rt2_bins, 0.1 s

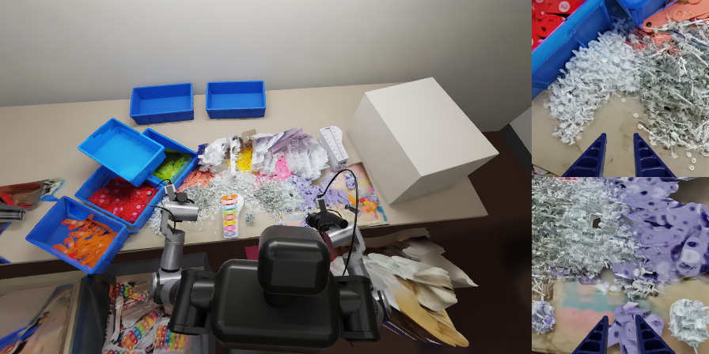R 397 -185 116, 61 27 -74, 28 -95 -12, 24. L 377 447 151, 40 38 -84, 44 -88 -18, 24. Camera -49 38 1284, 48 0 -88, 4 -100 2

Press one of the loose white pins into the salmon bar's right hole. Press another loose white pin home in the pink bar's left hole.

0 127 129 126 128 131 129 196 127 130 126 128 130 131 197
